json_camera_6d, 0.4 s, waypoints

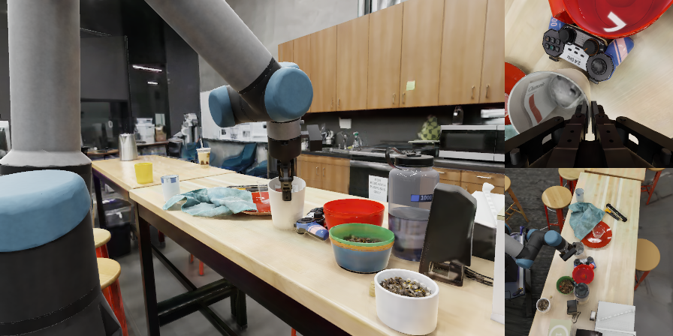R 84 60 751, 9 88 47, -8 48 -88, 4. Camera 291, -5 -99 -15
{"arm": {"position": [0.084, 0.060, 0.751], "rotation": [0.992, -0.038, -0.116, -0.085, 0.476, -0.875], "gripper": 0.004}}

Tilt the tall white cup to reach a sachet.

{"arm": {"position": [0.081, 0.072, 0.731], "rotation": [0.993, -0.039, -0.112, -0.063, 0.623, -0.780], "gripper": 0.000}}
